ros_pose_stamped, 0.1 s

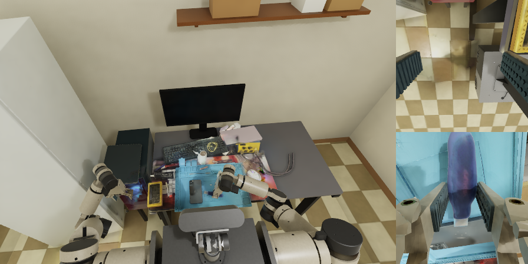R 403 -78 43, 6 19 -98, -96 29 0, 30. L 384 438 124, -1 -4 -100, -1 -100 4, 76. Camera -122 31 1206, 66 -3 -75, -8 -100 -3
right_pose: {position: {x: 0.4027, y: -0.0780, z: 0.0426}, orientation: {x: -0.592, y: 0.800, z: 0.059, w: 0.083}}
right_gripper: {position: 0.0299}
left_pose: {position: {x: 0.3840, y: 0.4379, z: 0.1236}, orientation: {x: 1.000, y: -0.003, z: -0.003, w: 0.020}}
left_gripper: {position: 0.0756}

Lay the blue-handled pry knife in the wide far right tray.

right_pose: {position: {x: 0.4163, y: -0.1089, z: 0.0535}, orientation: {x: -0.609, y: 0.785, z: 0.057, w: 0.095}}
right_gripper: {position: 0.0000}
